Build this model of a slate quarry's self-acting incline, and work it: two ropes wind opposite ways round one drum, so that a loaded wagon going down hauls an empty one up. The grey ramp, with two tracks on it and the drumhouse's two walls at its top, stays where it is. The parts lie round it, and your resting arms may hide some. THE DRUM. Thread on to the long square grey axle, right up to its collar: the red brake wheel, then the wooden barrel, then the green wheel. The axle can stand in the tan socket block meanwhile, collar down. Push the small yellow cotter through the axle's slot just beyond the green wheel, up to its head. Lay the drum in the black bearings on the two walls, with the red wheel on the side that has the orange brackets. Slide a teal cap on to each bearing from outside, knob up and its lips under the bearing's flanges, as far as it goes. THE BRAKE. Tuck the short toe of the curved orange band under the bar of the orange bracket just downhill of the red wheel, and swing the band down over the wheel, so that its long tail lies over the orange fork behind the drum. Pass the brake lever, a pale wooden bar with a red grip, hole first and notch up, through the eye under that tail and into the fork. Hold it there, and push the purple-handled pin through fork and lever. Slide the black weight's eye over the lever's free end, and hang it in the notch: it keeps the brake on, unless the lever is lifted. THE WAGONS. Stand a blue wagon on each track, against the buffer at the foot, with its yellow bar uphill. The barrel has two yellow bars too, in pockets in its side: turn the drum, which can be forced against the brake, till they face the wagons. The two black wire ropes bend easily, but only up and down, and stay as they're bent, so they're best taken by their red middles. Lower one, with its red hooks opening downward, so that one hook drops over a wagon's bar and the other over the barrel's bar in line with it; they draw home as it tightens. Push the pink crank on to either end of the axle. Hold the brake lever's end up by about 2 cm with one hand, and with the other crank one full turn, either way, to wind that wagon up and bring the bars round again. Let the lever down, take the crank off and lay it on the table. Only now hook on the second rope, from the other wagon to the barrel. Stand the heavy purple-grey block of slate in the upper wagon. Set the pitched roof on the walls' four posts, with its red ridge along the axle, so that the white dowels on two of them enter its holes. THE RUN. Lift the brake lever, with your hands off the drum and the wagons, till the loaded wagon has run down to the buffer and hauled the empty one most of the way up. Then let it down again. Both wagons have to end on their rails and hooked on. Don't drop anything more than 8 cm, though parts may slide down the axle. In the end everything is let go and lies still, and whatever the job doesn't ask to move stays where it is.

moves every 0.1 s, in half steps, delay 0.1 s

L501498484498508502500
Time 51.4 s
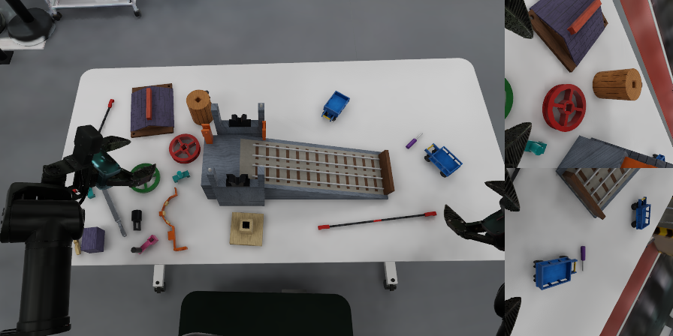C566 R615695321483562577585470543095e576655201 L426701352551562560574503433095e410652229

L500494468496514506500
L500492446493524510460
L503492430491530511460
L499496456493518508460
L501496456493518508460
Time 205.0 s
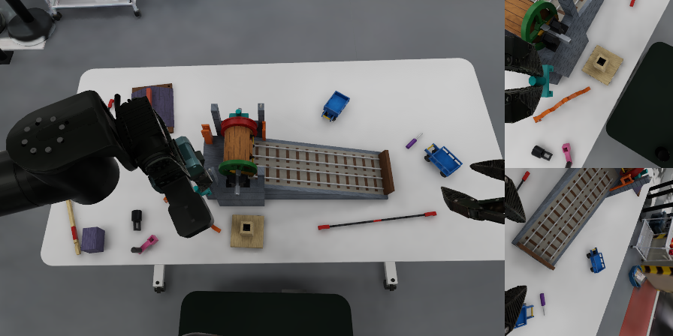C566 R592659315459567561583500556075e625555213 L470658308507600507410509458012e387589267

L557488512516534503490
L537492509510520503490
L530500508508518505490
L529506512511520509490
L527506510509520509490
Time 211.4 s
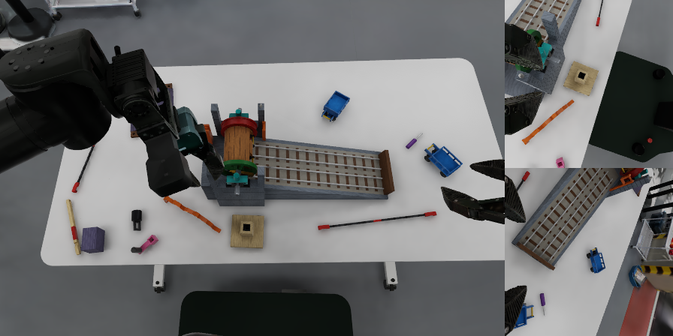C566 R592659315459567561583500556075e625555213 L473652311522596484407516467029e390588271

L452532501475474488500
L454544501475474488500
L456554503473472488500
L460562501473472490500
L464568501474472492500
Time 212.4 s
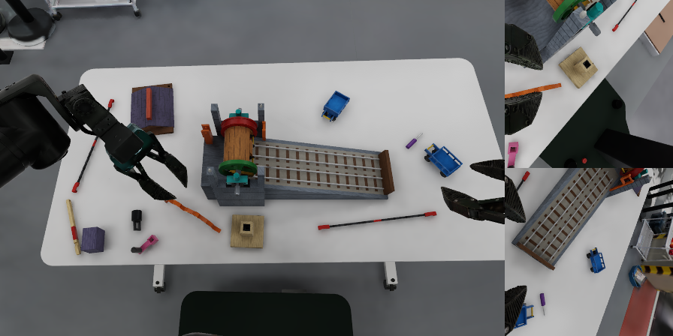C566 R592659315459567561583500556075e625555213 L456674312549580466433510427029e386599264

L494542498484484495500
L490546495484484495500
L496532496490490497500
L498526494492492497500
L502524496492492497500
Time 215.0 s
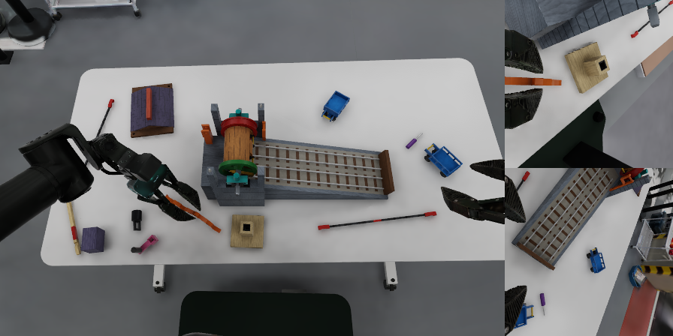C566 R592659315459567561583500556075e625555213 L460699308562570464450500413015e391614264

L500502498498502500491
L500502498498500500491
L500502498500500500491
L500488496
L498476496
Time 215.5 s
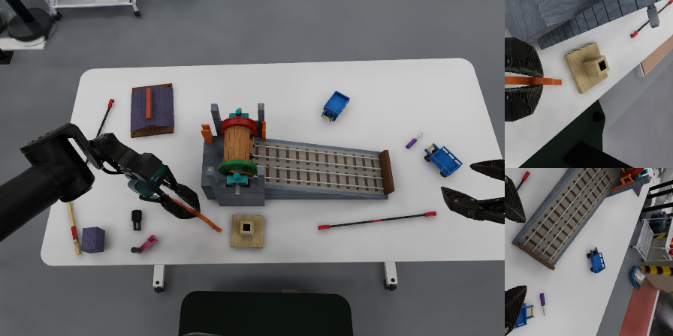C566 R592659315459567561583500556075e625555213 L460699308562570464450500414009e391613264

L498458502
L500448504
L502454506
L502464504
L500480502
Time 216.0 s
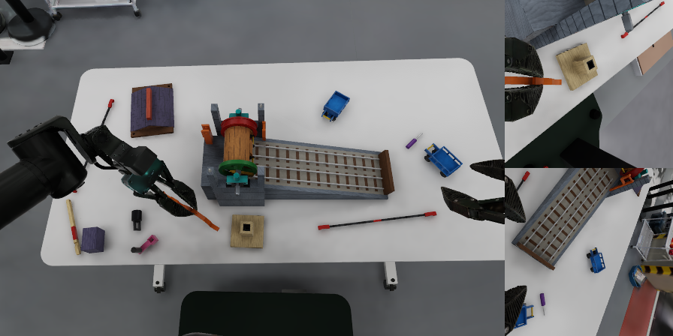C566 R592659315459567561583500556075e625555213 L460691307562570463450499414009e388609262

L500490504
L500494504
L502496504
L502496504
L502496504
L500496502
hold
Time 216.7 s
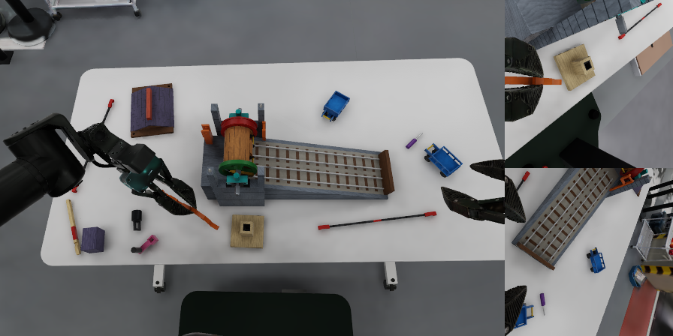C566 R592659315459567561583500556075e625555213 L460689307562570464450500414009e387608262

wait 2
L499480514500502506491
L496462528499504512491
L500432550501506520491
L500416560500506526491
L507402571506506528491
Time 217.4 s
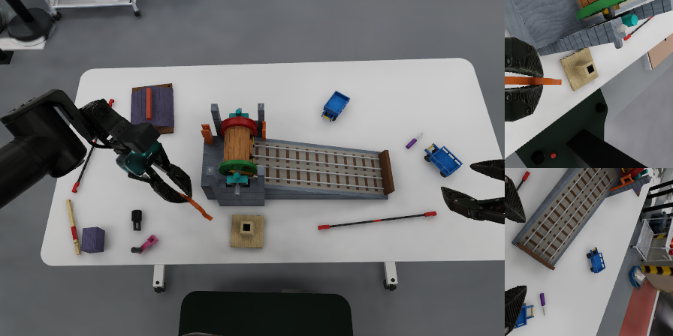C566 R592659315459567561583500556075e625555213 L458680314552576460448491415009e389603267

L509402573508504531491
L521404572512498531491
L531408572516492529491
L548412564516488525491
L562418557515484521491
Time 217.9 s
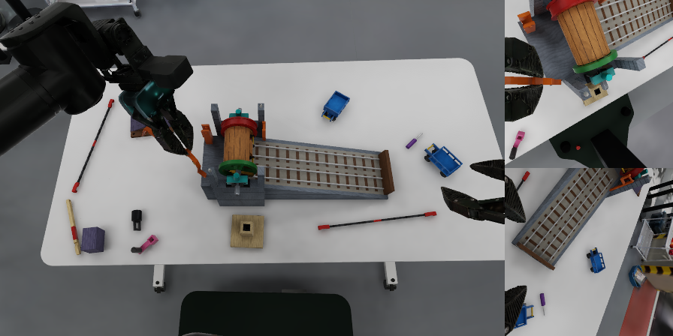C566 R592659315459567561583500556075e625555213 L463656332531590468455484412009e400589278

L577430550515480517491
L585438548515478517491
L579460540515482515491
L572478533513484513491
L560490526511484513491
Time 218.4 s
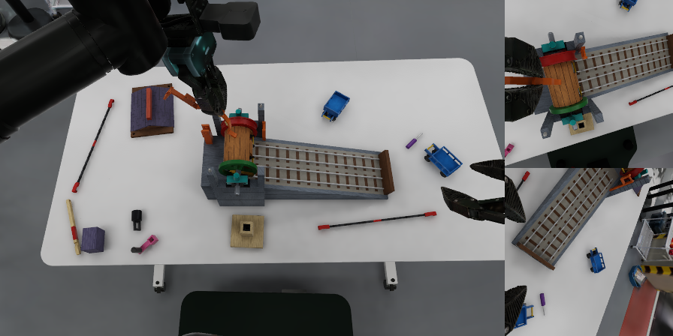C566 R592659315459567561583500556075e625555213 L481641343522596483473490404009e415578287

L539494517507490509491
L533502512507490509491
L531510518509486513491
L535512513507490515491
L525510512505490510491
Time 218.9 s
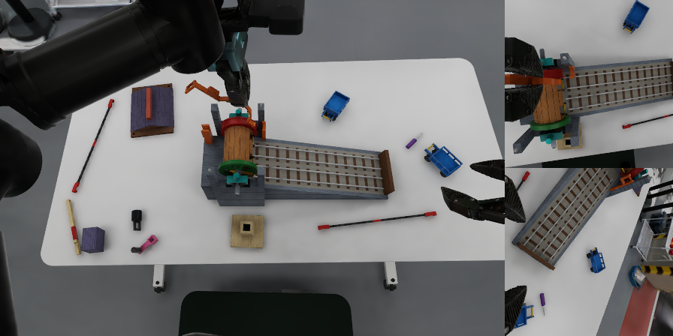C566 R592659315459567561583500556075e625555213 L493641348514599493487495401009e430575291

L517512509505490510491
L512514507505492510491
L510514507505494510491
L506512506505494508491
L504510506504496506491
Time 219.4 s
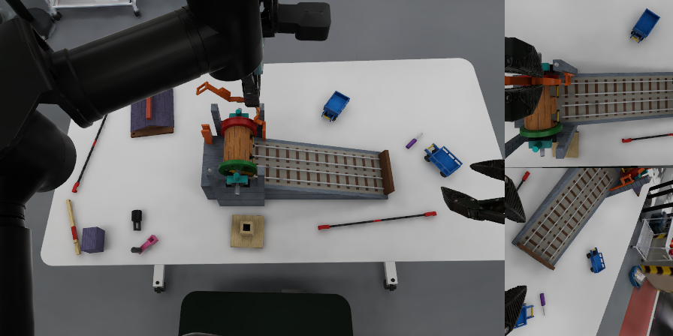C566 R592659315459567561583500556075e625555213 L497644350506600498496498400009e440574292

L502510504503496508491
L502514504503494508491
L504512502504496506491
L500506504
L498504502
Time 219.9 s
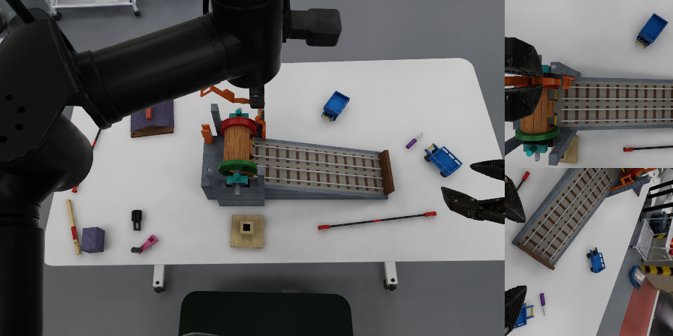C566 R592659315459567561583500556075e625555213 L498645350501600501499501400009e444575292

L496504502
L496504502
L496504502
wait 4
L500510500
L498520498498502500491
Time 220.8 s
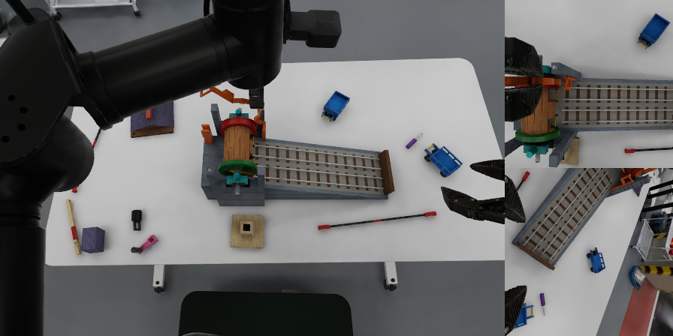C566 R592659315459567561583500556075e625555213 L498646351500600501500501400009e444575292

L498520496
L500516498
L502514500
L504514498
L506512498
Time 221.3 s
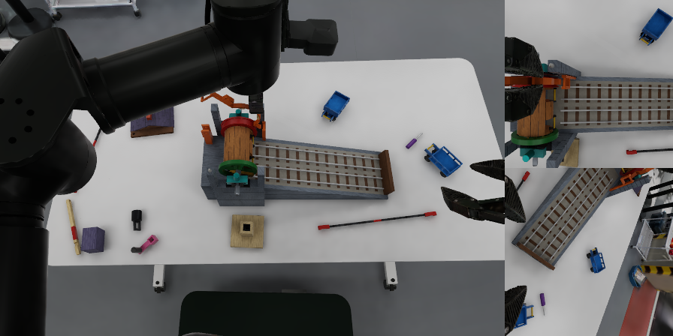C566 R592659315459567561583500556075e625555213 L497651350500600500499500400010e444577292

L508510499500500498491
L504508500501500492491
L500504500499500486491
L494502498497498484491
L494502498499500484491
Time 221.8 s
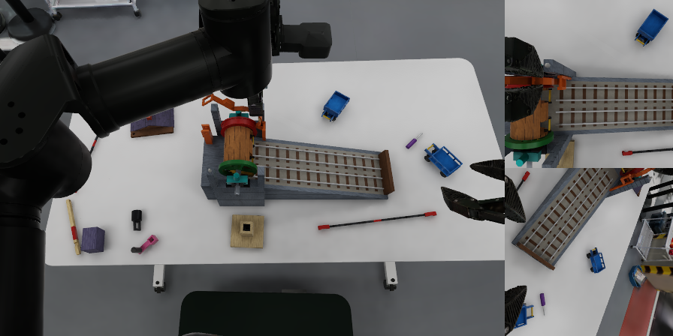C566 R592659315459567561583500556075e625555213 L498653350505600501499501400010e441580292

L496502498499500484491
L496502498499500486491
L496502498499500486491
L496502498499500484491e462530493
L494502498499500482491e459534491
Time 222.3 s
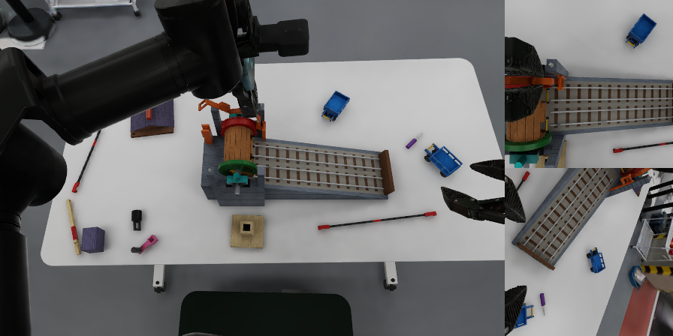C566 R592659315459567561583500556075e625555213 L496654350519598501499501400010e430584291

L494504498497500482491
L494504500497500482491
L494504500499500480491
L492504497499500480491
L492504497499500482491
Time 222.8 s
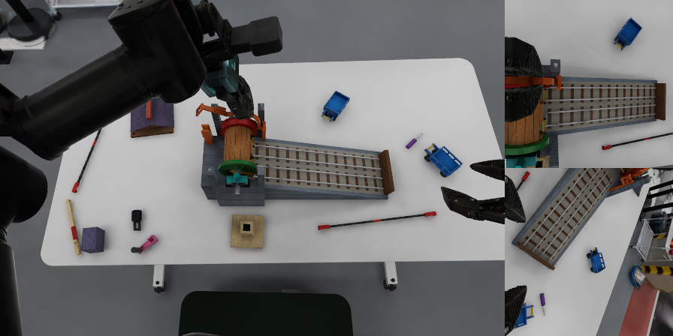C566 R592659315459567561583500556075e625555213 L494655351534594500499501400010e420591288

L494502498499500482491
L494502498499500482491
L492504499499500482491
L492504499499500480491
L490504499497500480491
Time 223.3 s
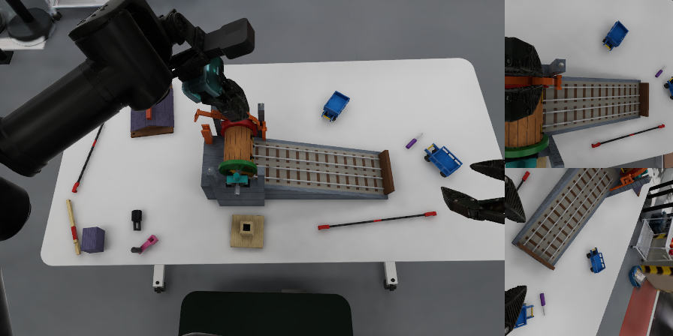C566 R592659315459567561583500556075e625555213 L492656350549587500499501400010e411597284

L490504499497500482491
L490504499499498482491
L490504499499498482491
L492504499499500484491
L494504502499500486491
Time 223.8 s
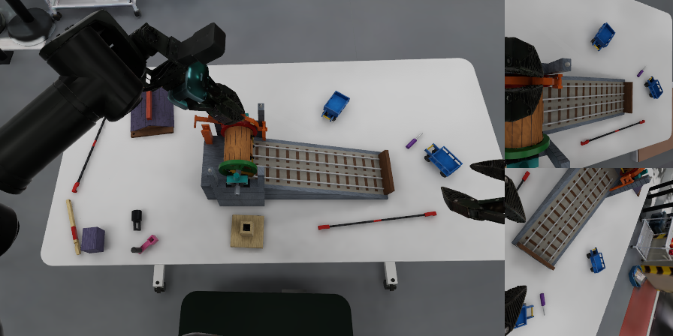C566 R592659315459567561583500556075e625555213 L490657350561579500499500400010e405603279

L494504502499498486491
L494502502499498486491
L492502501499498488491
L494502502499500488491
L494500502499500488491
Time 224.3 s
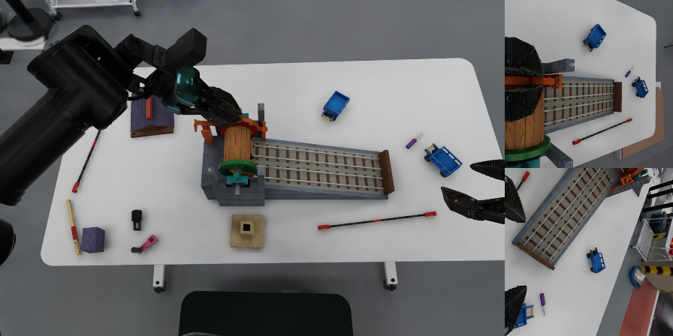C566 R592659315459567561583500556075e625555213 L488659350570571499499500400010e402607276

L494502502499498488491
L494502502501498488491
L494502502501500490491
L496502500
hold
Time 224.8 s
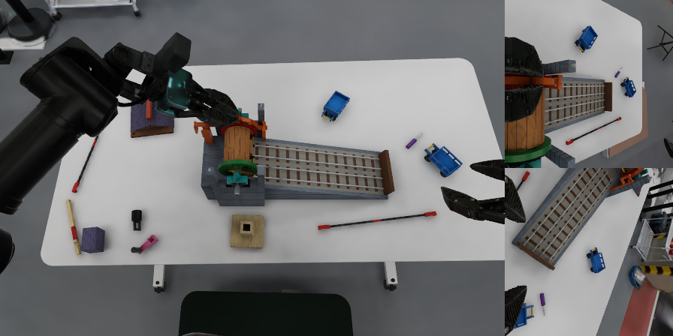C566 R592659315459567561583500556075e625555213 L487659350577564500499501400010e400610273

hold
hold
R501508510500506502500 L500502500498498500514
R503514518498514504500 L500502500498500500512
R502524528495524508500 L482486501500500500510
R501528536495530510500 L466468502
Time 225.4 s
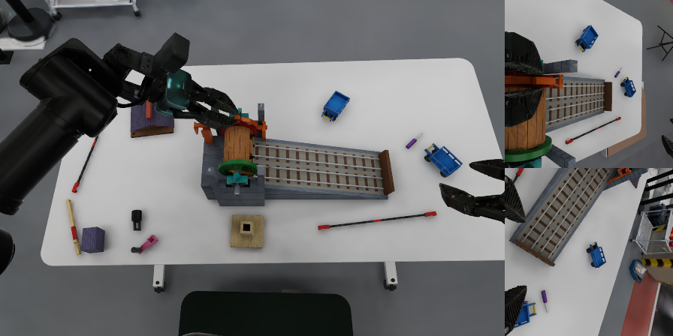C566 R593661318463567564587502549075e626557214 L486659350577564499499500400019e399610273

R499532538493532510460 L448456500500492496500
R499532540493532508460 L442452498500484494500
R496518526498518504460 L460472499500488496500
R496516522496516504478 L459484489496484496500
R504524530492526505490 L447486480494476494500
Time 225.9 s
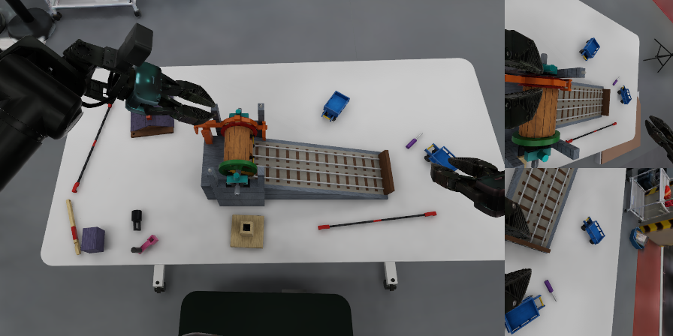C566 R593668326475569568596509526035e629568218 L475651349578562506508499400021e391607266

R496520528496522506500 L443488484496478496500
R498518528496520506500 L447498478496478496500
R502524530492524505500 L442504474494474496500
R500518530494520506500 L442506474492478499500
R498514530494520504500 L446508472492478501500
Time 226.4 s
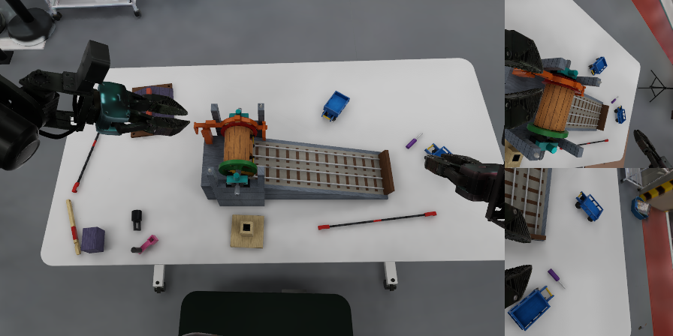C566 R594674333487573567599514504028e630582221 L461651344578559521530494405021e379603252

R504518532492526503500 L444512470494474500500e466482437
R496516532494522506500 L444514470494478502500e472482442
R498516532494520504500 L446518468492478501500
R500516532492524503500 L444518468492474501500
R496514530492520505500 L448520468492478503500
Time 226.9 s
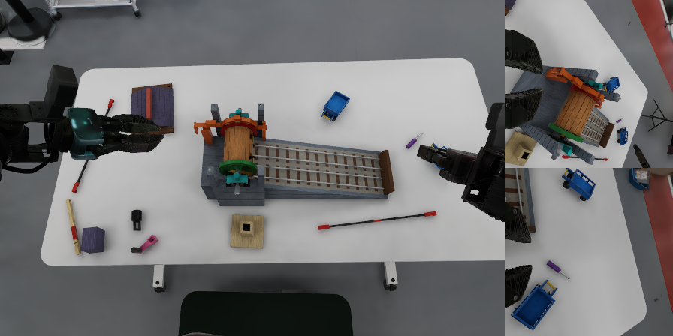C566 R595680339500578562597515482028e628598226 L447654338571561534550489414021e372597238

R498514530492520503500 L450520468492478503500
R504518532490524503500 L444522466492476503500
R494518526490520503500 L448524466490478505500
R496520526490522503500 L450526466490478505500
R498522528488524503500 L448526464490476505500
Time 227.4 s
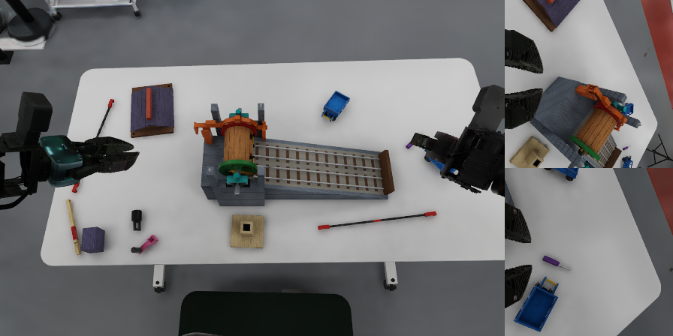C566 R596684346510584554591514461028e622612236 L433659330561566544568486428021e368586227

R496520522490520503500 L452526467492478505500
R498518522490520501500 L456526467492478505500
R502524522486524501500 L448530464490474505500
R494520522490518501500 L456524469490480503500
R499518520490520501500 L456524469490480505500
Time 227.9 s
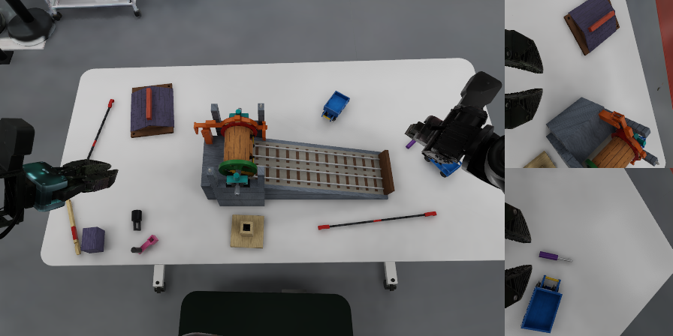C566 R597690351519589542582510443028e614620246 L421665323548572550582485444021e368577220

R505524516486524501500 L450528466491474507500
R497520516490518501500 L462524471492478505500
R497516512492516499500 L462526469490478503500
R503518510492518499500 L452530467492474505500
R499514508494512500500 L460526471492480505500
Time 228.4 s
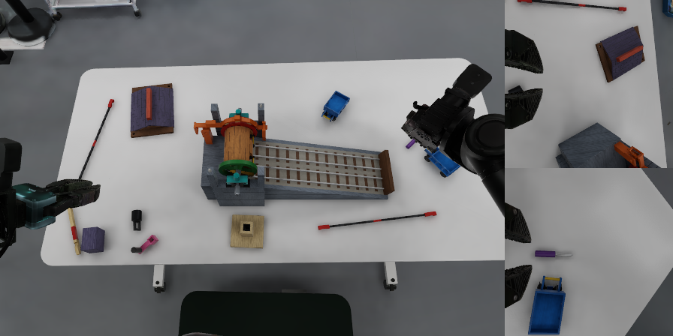C566 R597695354525592529570503428028e605624255 L408672316531579553593486466021e369571215

R500510504496508500500 L464526471492478505500
R502510504496510500500 L454530471491472507500
R502508502496506500500 L468526472492480503500
L468526476492478503500
L454532473491470507500
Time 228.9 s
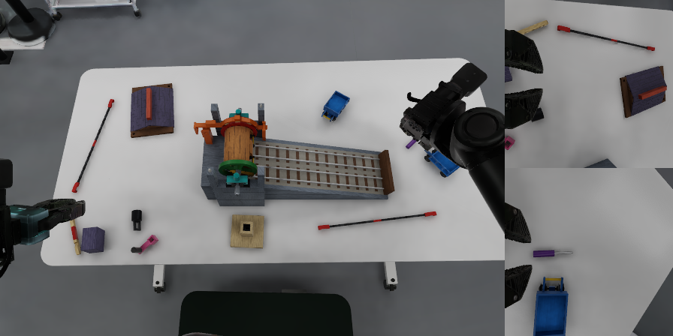C566 R598697356527593523564500423028e601625259 L397679309515584553599490487021e369568213

Re508488505 L471526478494482504500
Re508486505 L473530480494480504500
R504498500 L459536479494470506500
L477528480494480502500
L483528489496482502500
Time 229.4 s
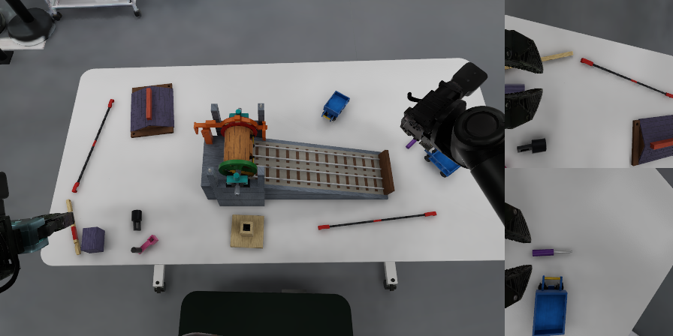C566 R598697356527593523564500423028e602624260 L387686304499587549599495510021e369570213

L476530494498478504500
L483532489496480502500
L490518493498488502500
Re508486505 L494516498498490502500
Re508484505 L494518498498490500500
